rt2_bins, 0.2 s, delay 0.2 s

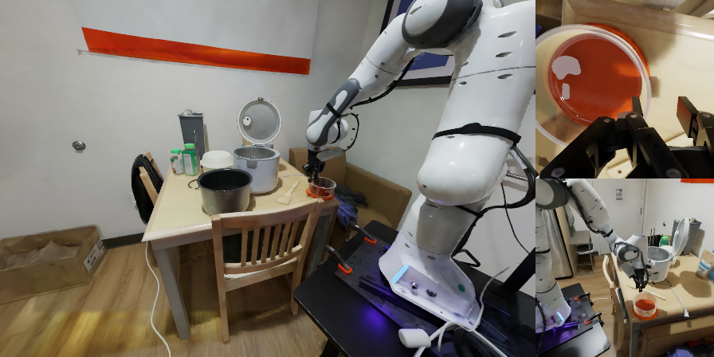R 477 -162 107, -2 -10 -100, 18 98 -10, 38. Camera 16 574 481, 67 -61 -42, -65 -76 5

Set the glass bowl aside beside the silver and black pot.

0 128 126 112 128 128 128 144
